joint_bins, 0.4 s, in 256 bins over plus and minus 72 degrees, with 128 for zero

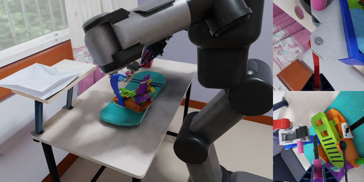R joints 2 -27 -3 -131 -57 83 -25, 311 -112 184, 36 60 -71, -54 -49 -69, 11. L joints -60 50 -74 -111 -155 -40 -29, 444 -7 176, 52 -53 -67, -15 71 -68, 6. Camera -64 816 601, 35 -79 -50, -91 -41 0

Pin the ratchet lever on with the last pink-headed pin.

124 131 133 127 134 129 133 0 128 128 128 128 128 128 128 6
